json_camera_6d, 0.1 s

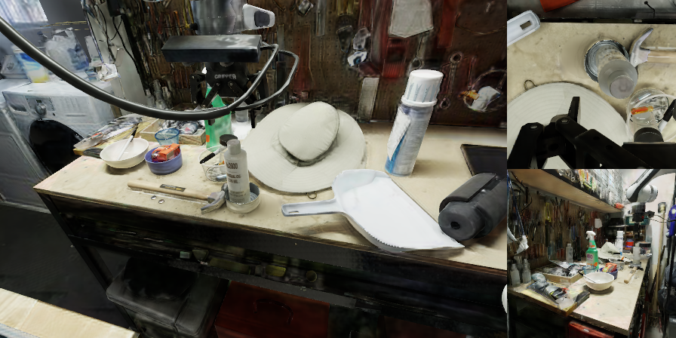R -42 -88 528, 6 83 56, -96 -10 26, 88. Camera 431, -6 -83 -56
{"arm": {"position": [-0.042, -0.088, 0.528], "rotation": [-0.270, 0.554, -0.788, -0.961, -0.102, 0.257], "gripper": 0.088}}

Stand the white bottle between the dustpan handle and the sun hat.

{"arm": {"position": [-0.043, -0.071, 0.536], "rotation": [-0.271, 0.555, -0.786, -0.961, -0.102, 0.258], "gripper": 0.088}}
